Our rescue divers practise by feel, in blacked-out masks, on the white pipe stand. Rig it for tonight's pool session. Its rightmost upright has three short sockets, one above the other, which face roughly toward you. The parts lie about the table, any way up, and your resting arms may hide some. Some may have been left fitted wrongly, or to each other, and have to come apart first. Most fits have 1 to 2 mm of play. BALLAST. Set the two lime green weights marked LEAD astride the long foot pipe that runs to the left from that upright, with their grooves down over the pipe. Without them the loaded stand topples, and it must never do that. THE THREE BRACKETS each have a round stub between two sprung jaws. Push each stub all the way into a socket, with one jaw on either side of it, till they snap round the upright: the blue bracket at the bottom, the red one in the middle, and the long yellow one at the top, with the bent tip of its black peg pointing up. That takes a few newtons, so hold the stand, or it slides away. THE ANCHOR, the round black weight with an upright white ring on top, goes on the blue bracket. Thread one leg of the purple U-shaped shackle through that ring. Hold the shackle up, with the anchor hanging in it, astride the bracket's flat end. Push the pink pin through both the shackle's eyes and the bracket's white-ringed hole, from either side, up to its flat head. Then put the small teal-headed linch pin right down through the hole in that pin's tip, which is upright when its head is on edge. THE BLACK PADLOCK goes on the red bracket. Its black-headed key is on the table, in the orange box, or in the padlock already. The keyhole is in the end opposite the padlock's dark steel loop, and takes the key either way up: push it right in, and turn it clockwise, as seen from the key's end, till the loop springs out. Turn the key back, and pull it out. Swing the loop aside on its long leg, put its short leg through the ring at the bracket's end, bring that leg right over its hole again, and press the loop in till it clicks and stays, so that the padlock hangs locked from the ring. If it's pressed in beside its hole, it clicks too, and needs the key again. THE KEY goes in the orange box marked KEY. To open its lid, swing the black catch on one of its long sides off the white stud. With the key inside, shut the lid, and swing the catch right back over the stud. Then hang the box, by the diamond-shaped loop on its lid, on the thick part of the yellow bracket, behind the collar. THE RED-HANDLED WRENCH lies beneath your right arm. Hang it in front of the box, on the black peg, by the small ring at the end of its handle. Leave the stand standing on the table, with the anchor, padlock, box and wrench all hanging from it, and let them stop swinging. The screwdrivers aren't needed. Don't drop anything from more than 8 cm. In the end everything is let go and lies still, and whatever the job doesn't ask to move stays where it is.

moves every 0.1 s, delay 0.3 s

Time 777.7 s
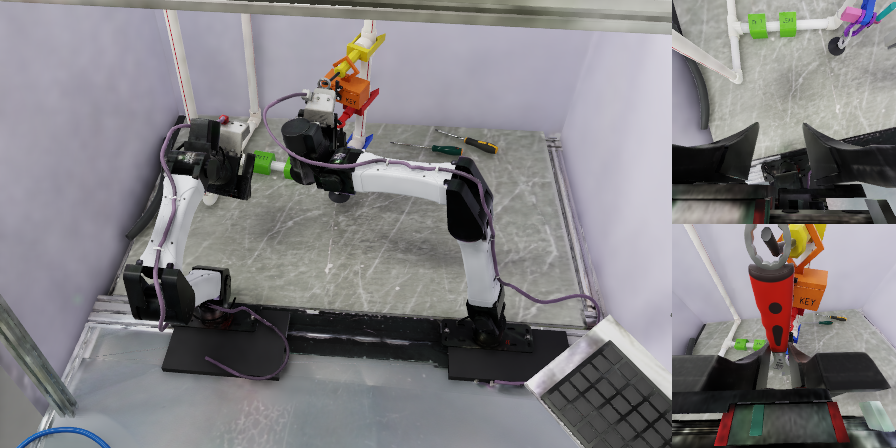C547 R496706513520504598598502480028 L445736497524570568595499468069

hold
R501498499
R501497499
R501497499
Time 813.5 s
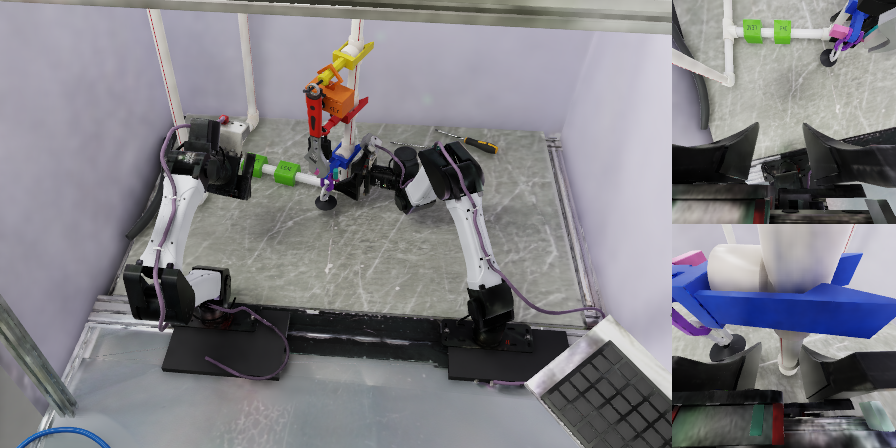C547 R500776546405501532532500595061 L445736497524570568595499468069

R512503515500510499500
R511503515500509499500
R511503514500509499500
R511503513500508499500
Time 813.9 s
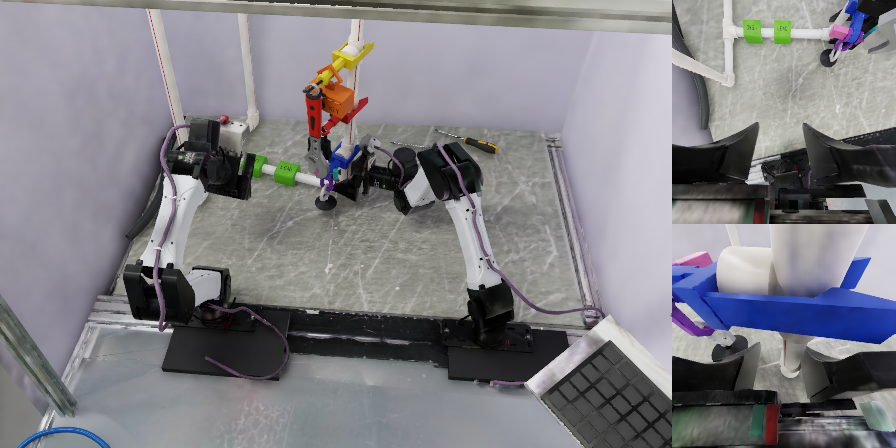C547 R500776546405500532532500595061 L445736497524570568595499468069

R509503511500507499500
R507503508499505499500
R505503505499504499500
R504503502
R501503499
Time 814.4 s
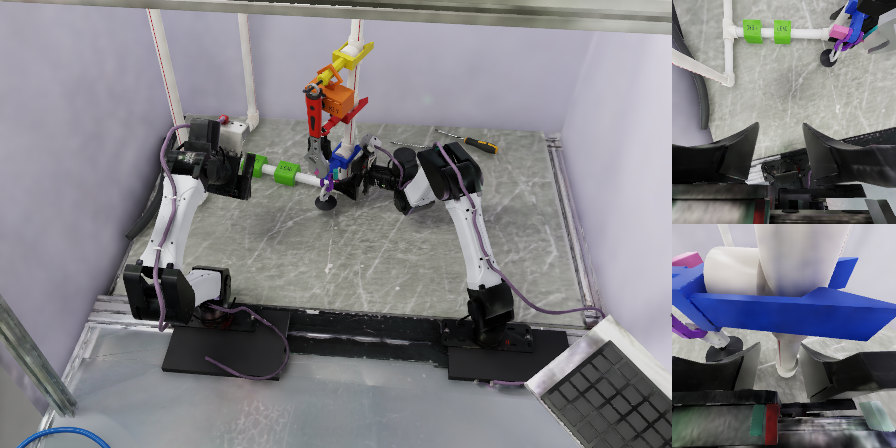C547 R501776548407500537537499593061 L445736497524570568595499468069

R500503498
R499502498
R499501498
R499500498
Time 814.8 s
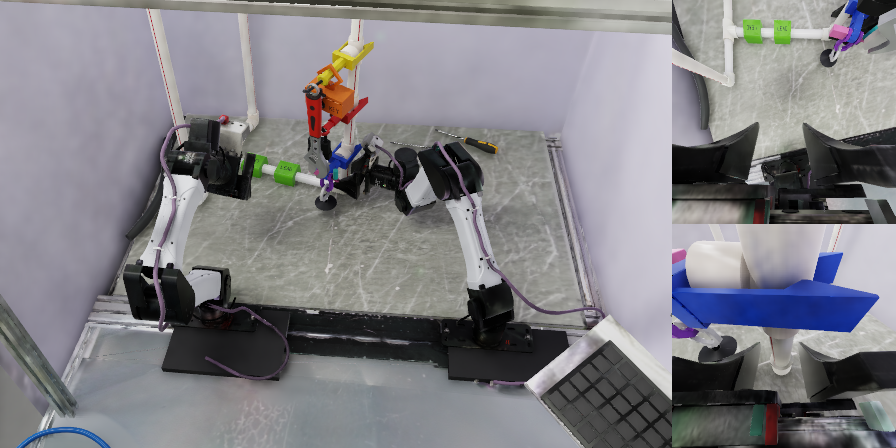C547 R502776549408501540540499592061 L445736497524570568595499468069

hold
hold
R499499499
R499498499
